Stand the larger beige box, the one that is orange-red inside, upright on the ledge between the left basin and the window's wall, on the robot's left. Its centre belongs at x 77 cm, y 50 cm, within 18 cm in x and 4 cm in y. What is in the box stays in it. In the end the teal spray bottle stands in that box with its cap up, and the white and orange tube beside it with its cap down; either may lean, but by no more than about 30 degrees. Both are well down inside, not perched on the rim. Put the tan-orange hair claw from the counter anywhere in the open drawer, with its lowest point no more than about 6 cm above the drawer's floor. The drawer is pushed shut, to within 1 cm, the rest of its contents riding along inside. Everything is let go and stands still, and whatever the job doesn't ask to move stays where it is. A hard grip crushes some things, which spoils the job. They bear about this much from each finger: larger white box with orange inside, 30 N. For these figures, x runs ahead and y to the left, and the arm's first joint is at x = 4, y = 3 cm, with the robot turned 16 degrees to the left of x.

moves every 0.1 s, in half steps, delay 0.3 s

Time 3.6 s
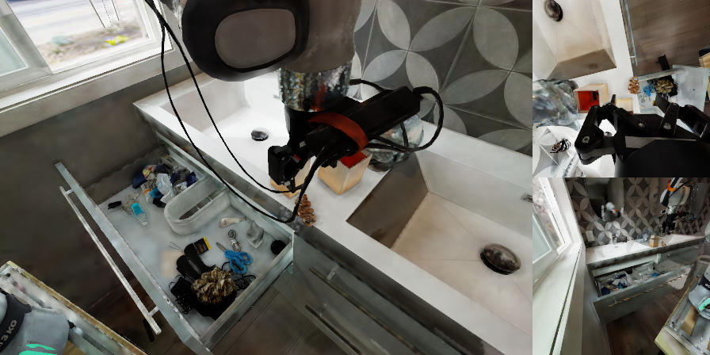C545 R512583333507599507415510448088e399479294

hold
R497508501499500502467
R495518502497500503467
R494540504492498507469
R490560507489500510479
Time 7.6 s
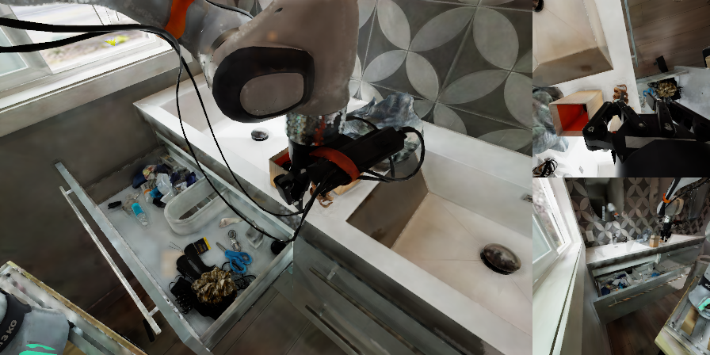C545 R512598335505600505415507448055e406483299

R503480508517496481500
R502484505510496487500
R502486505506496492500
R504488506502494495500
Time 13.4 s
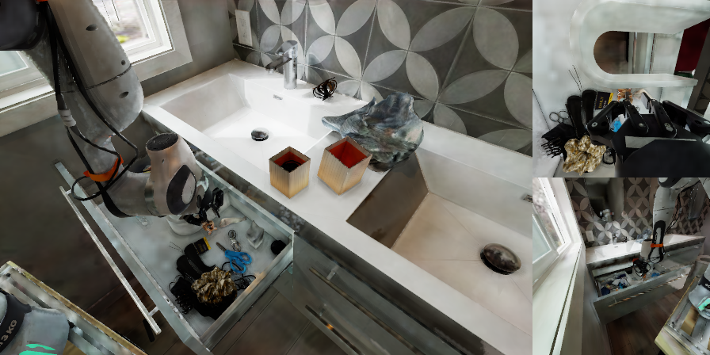C545 R445666375509599511569486571035e414505333

R501510498
R500506500
hold
hold
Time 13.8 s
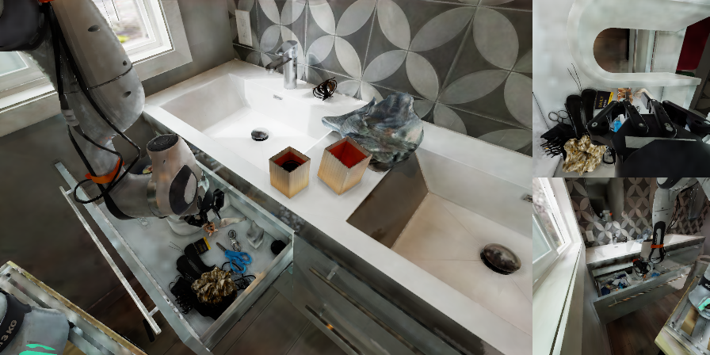C545 R446667375509599510569486571035e414505334

hold
hold
hold
R497498503503500503500
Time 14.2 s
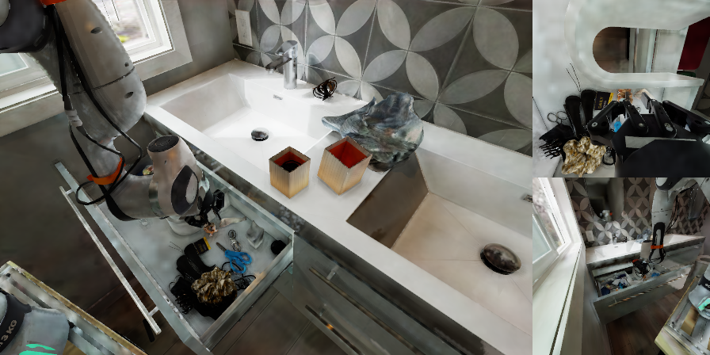C545 R446668375510599510569486571035e414506335

R490500507506500507500
R486500511508498510500
R485500513512498512500
R488498512514498513500
R491498509512496512500
R491496509512494512500
R492496512514494513500
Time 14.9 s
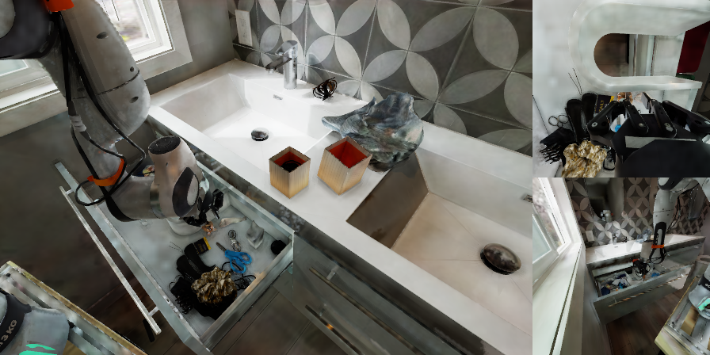C545 R444668376506599513570486570035e417507332

R492496512514494513500
R493496510514494513500
R496498509512494512500
R496498509512492512500
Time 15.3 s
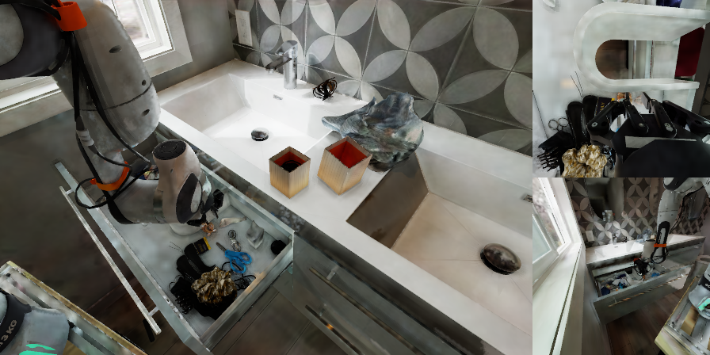C545 R443667377500598519570486570035e424507325

R496498509512492512500
R494498508510492511500
R496498505508494510500
R496498505507494510500
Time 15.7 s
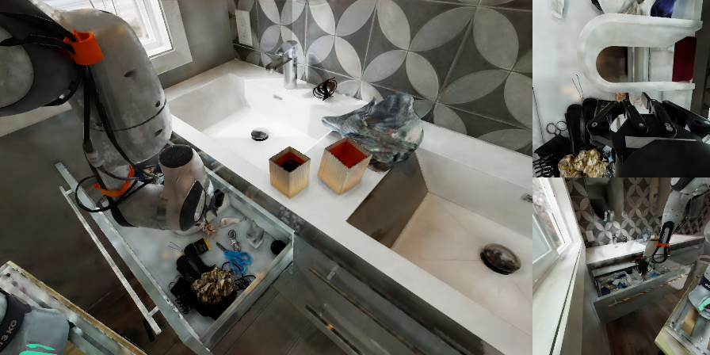C545 R442666378494596526571485569035e431509317

R496500505503494508500
R498500504502494505500
R498500504499494502500
R499500502499494502500
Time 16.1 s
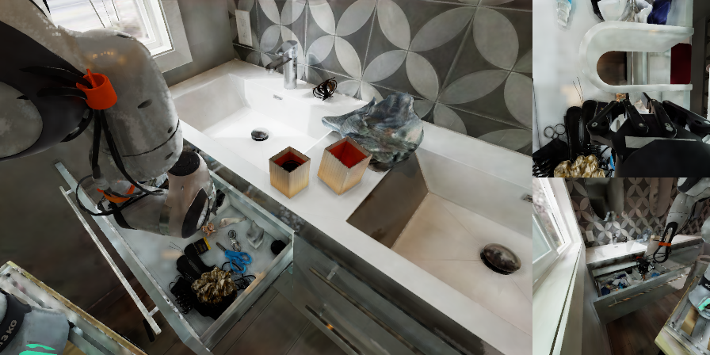C545 R442666379489594531571485569035e437512309

R497500501497494501500
hold
hold
hold
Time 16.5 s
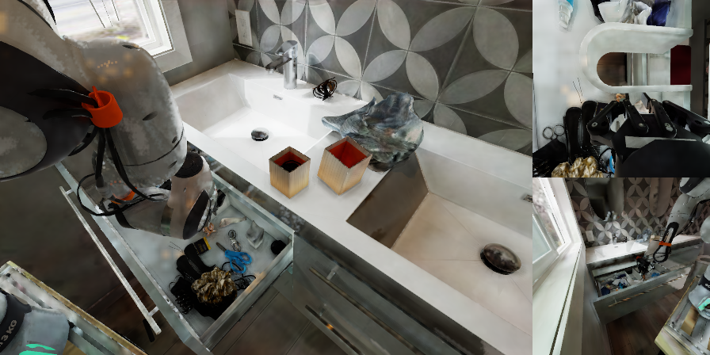C545 R441666379488594532570486570035e439513306

hold
hold
hold
hold
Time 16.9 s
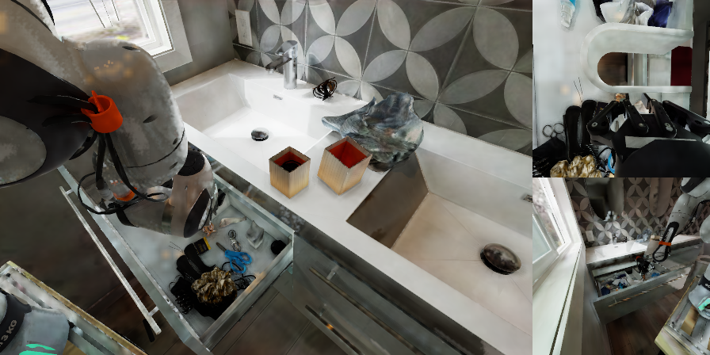C545 R441666379487594531569486571035e439513305

R502492496497500497500
R502484495493502492500
R505464489485504484500
R506444481478504477500
R507416475474506471500
R507392466471506467500
R506372457472504465500
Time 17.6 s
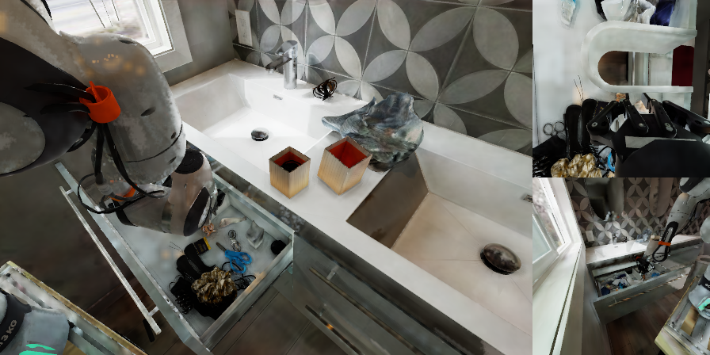C545 R442666379489595528568487572035e436511308

R503362449474502466500
R499352443479490473500
R497348439484480477500
R494346436488464483500e341396404
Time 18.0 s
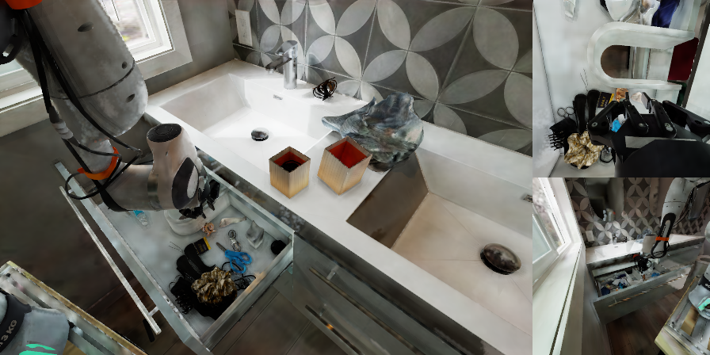C545 R442656377502599515565487575035e421498315

R494350431491452487500
R498356431492436490540e310426416
R503356431492422490540e306440419
R511358432490408489540e318456418
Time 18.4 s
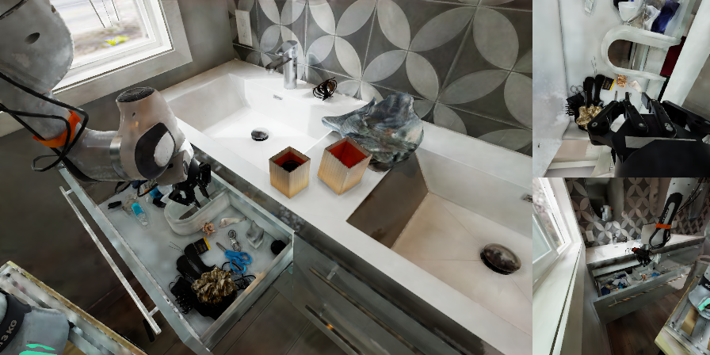C545 R443637372510599508554488583035e403484308

R515356437492398490540e331468413
R517354442492390490533e347478407
R518354446493386490525e364486404
R522358451495388491516e387494405
